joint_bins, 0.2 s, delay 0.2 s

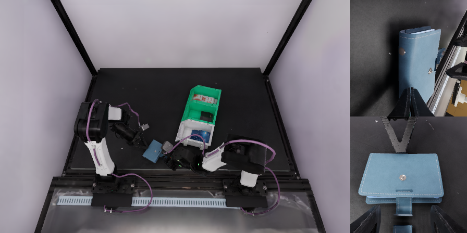R joints 73 102 29 40 10 7, 148 72 44, 41 73 -54, 87 -49 0, 46. L joints -2 112 51 -58 47 38, 194 173 29, -35 -73 -59, -27 -52 81, 0. Camera -182 -3 965, 51 3 -86, 2 -100 -2

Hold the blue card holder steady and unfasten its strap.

128 128 128 128 128 128 135 130 129 130 125 127 130 0
